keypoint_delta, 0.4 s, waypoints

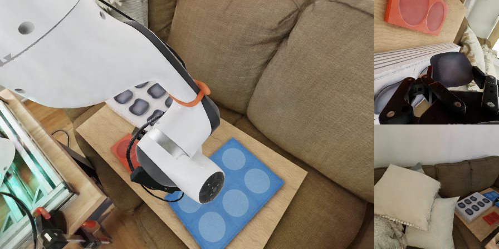R -194 547 288, -59 52 61, -60 -80 9, 72. Camera 880, -9 86 50, 99 11 0

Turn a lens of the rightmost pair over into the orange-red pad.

R451492477485460520515542480
